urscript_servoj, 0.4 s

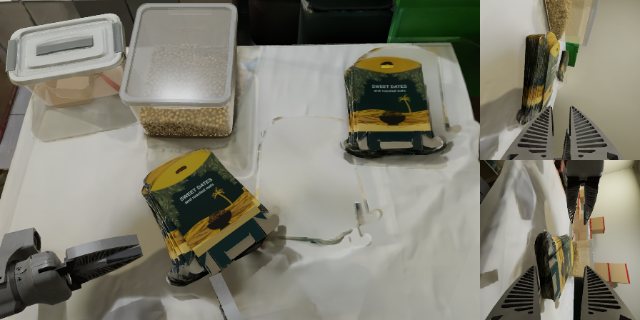R joints -139 -34 -1 -138 -74 2 -5, 305 -104 98, 83 45 -33, 33 8 94, 86. L joints 91 32 -8 -96 -123 68 4, 379 56 116, 39 -91 -15, 23 -7 97, 31. Camera 208 -178 826, 43 7 -90, 4 -100 -6
servoj([-2.4275, -0.5897, -0.0097, -2.4048, -1.2885, 0.0330, -0.0812]) # right
rq_move(72) # right
servoj([1.5825, 0.5572, -0.1315, -1.6716, -2.1453, 1.1927, 0.0747]) # left
rq_move(188) # left

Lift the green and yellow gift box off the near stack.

servoj([-2.4190, -0.6000, -0.0169, -2.3958, -1.3083, 0.0325, -0.0850]) # right
servoj([1.5792, 0.6280, -0.0688, -1.6534, -2.1834, 1.1457, 0.0293]) # left
